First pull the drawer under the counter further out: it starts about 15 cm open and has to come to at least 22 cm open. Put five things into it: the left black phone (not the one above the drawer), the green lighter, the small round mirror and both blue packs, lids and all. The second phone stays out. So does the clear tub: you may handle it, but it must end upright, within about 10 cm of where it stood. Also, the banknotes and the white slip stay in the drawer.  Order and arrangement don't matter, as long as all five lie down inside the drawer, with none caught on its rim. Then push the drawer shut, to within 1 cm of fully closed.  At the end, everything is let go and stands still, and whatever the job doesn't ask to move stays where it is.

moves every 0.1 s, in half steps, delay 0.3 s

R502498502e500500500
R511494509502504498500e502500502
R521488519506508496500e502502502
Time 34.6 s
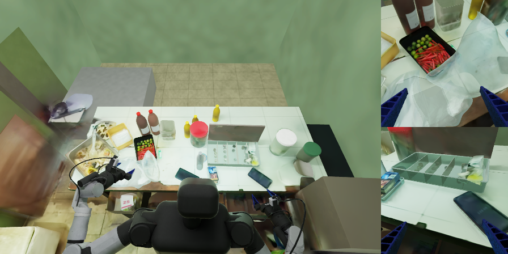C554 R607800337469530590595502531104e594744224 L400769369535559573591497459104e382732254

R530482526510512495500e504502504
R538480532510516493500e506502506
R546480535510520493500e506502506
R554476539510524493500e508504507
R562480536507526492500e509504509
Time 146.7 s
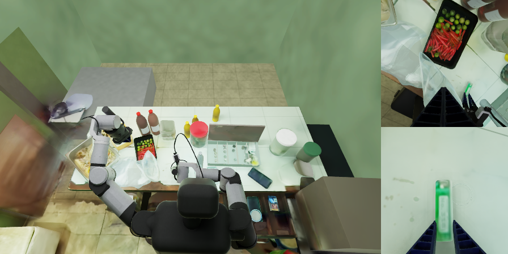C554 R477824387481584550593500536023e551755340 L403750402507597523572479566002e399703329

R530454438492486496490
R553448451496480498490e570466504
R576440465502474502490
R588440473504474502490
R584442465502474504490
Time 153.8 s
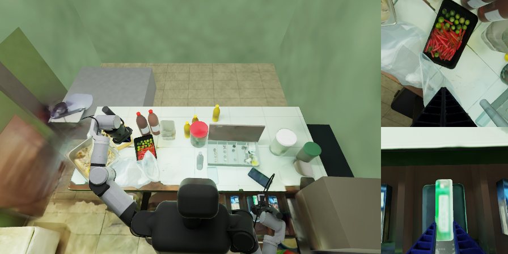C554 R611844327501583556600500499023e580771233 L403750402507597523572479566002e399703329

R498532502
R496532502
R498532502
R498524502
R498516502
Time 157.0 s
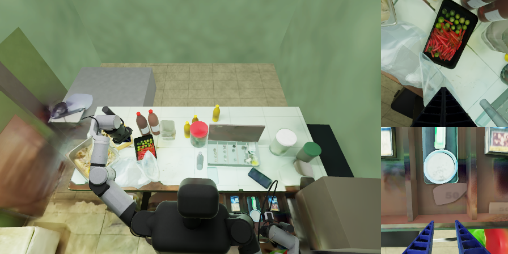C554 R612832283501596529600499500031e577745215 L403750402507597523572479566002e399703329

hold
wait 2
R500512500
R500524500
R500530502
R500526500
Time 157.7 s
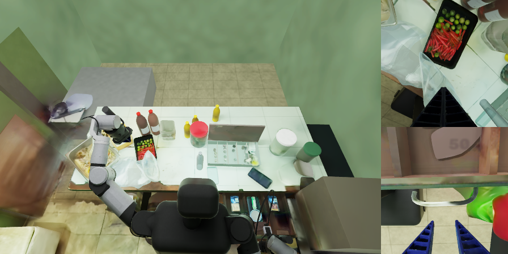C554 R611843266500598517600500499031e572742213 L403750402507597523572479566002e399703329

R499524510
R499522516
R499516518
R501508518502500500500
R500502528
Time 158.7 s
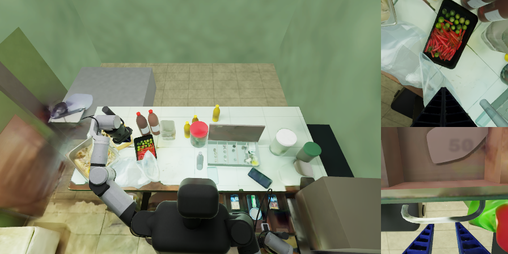C554 R611851272500598518600500498031e575750217 L403750402507597523572479566002e399703329

R500498530504500500500
R500498530506500500500
R500498534
R500498540
R500498540504498500500
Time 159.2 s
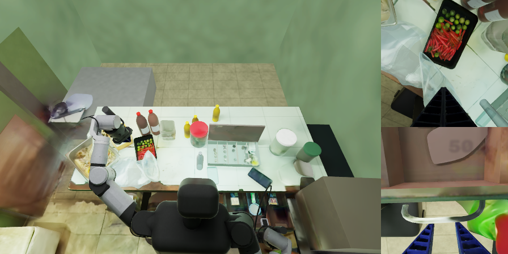C554 R611851279500598520600500499031e578753219 L403750402507597523572479566002e399703329

R500498540506498500500
R500498538
R500498538
R500498530504500500500
R500498530
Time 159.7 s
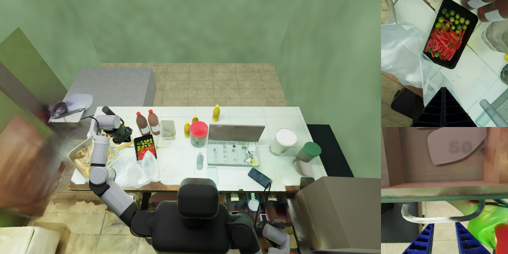C554 R612851287500597523600500499031e580757222 L403750402507597523572479566002e399703329

R500498532504500500500
R500498538506498502500
R500498538
R500498538504500500500
R500498538
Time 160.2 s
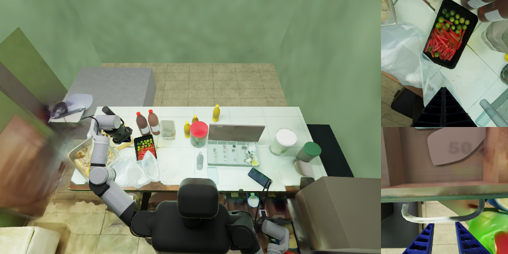C554 R612851293500597524600500499031e582760225 L403750402507597523572479566002e399703329

R500496538506500500500
R500496530
R500498530
R500498534
R500498538504498500500
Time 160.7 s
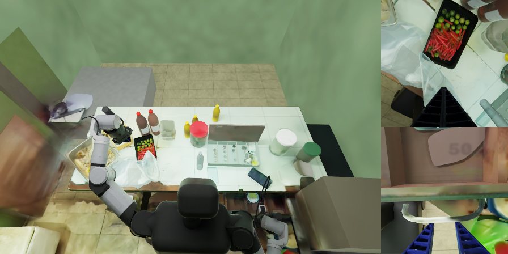C554 R612851301500596527600500499031e585763229 L403750402507597523572479566002e399703329

R500498538
R500498536506500500500
R500498536
R500498536
R500498532504498500500
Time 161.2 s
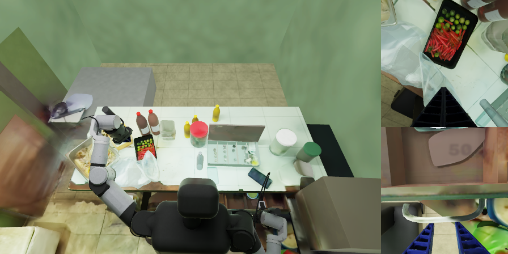C554 R612851308500596528600500499031e587766233 L403750402507597523572479566002e399703329

R500498530
R500498532504500500500
R500496538
R500496536504500500500
R500496538506498500500
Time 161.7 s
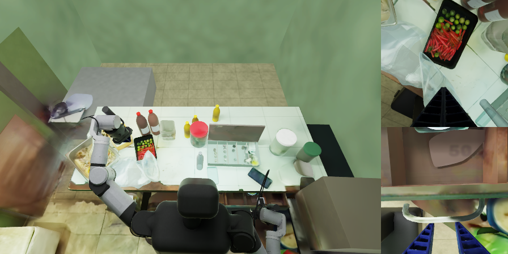C554 R612851314500595530600500499031e589769237 L403750402507597523572479566002e399703329

R500498538506500500500
R500498538
R500496530
R502496528504498502500
R502498532
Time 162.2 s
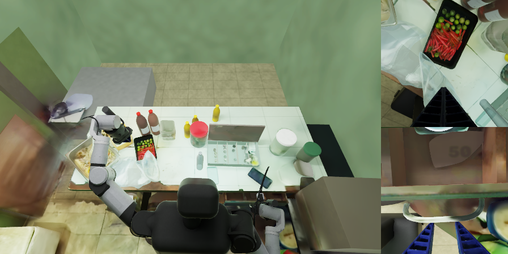C554 R613851322501595533600500499031e591771242 L403750402507597523572479566002e399703329

R502498538506500500500
R500496538
R500496538
R500496538504500500500
R500496538
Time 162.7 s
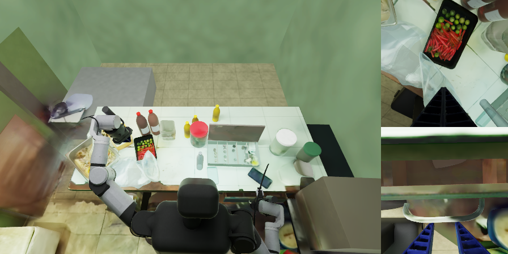C554 R613851328500594535600500499031e592773246 L403750402507597523572479566002e399703329

R502496530504500500500
R501496524
R501496520
R501496520
R501496522
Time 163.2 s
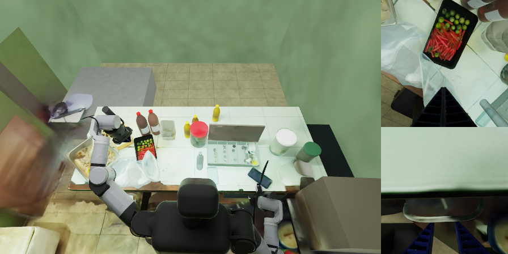C554 R613851335500593536600500499031e594775251 L403750402507597523572479566002e399703329

R499472488504500500520
R497444456506500500520
R501420444504500500539
R501412448500500500528
R503404456500498498540
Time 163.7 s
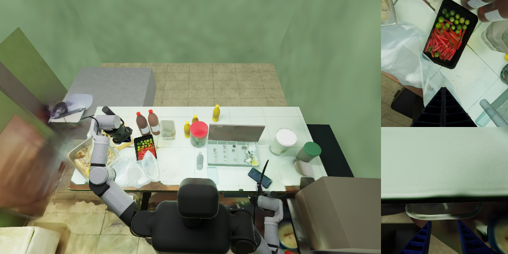C554 R613848335500593537600500499043e594774251 L403750402507597523572479566002e399703329

R501406456500500498529
R502444474500500498518
R504482492
hold
hold
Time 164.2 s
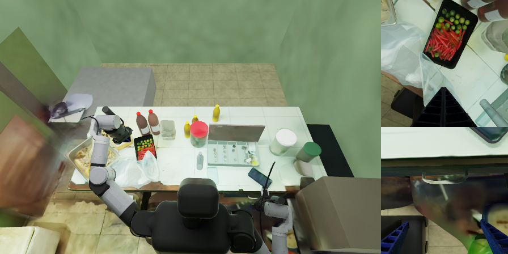C554 R612827323500593538600501499101e595764238 L403750402507597523572479566002e399703329

hold
L500500500500500500540
L500500500500500500540
L500500500500500500540
L500500500500500500540
L500500500500500500540
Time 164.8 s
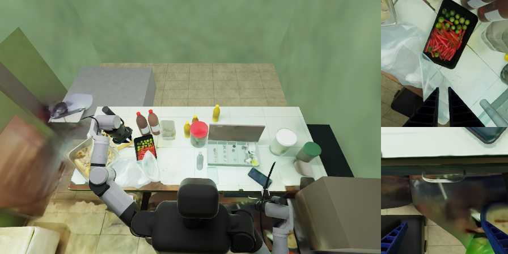C554 R613825322500593537600500499103e595763237 L403750402507597523572479566025e399703329

L500500500500500500540
L500500500500500500525
L500500500500500500511
hold
hold
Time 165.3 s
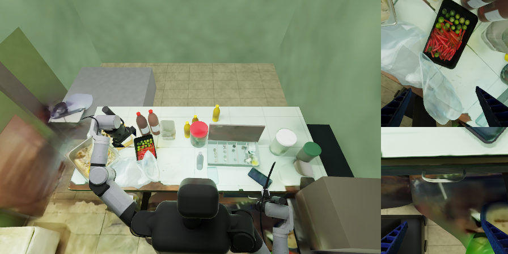C554 R613825322500593537600500499103e595763237 L403750402507597523572479566096e399703329

hold
hold
hold
hold
hold
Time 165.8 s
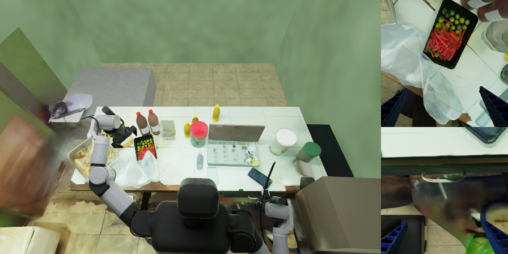C554 R613825322500593537600500499103e595763237 L403750402507597523572479566102e399703329

hold
hold
hold
hold
hold
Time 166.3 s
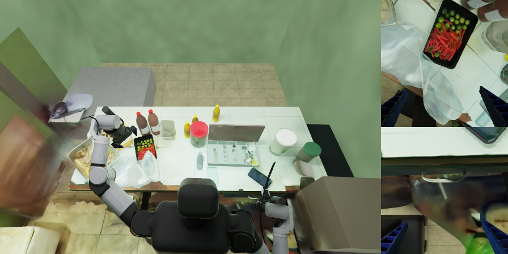C554 R613825322500593537600500499103e595763237 L403750402507597523572479566102e399703329

hold
hold
hold
hold
hold
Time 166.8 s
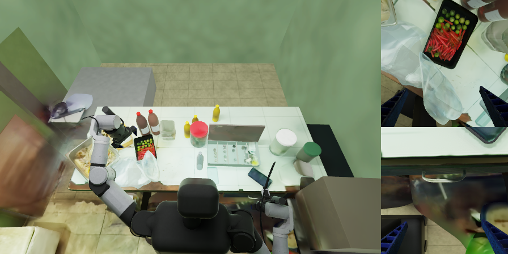C554 R613825322500593537600500499103e595763237 L403750402507597523572479566102e399703329

done
